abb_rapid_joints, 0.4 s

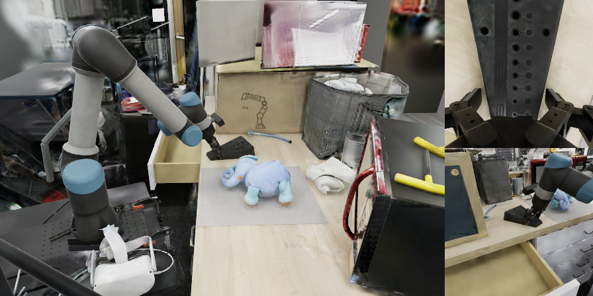R joints -150 -73 125 -166 -94 8, 383 -425 17, 15 -39 -91, -93 -37 1, 85. Camera -839 -412 657, 89 -2 -45, -3 -100 0
MoveAbsJ [-149.7,-73.0,124.7,-166.3,-94.0,7.8], vmax, fine, tool0;
g_MoveTo 84.8;

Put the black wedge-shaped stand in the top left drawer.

MoveAbsJ [-149.9,-72.9,124.6,-165.9,-93.6,7.8], vmax, fine, tool0;
g_MoveTo 44.6;
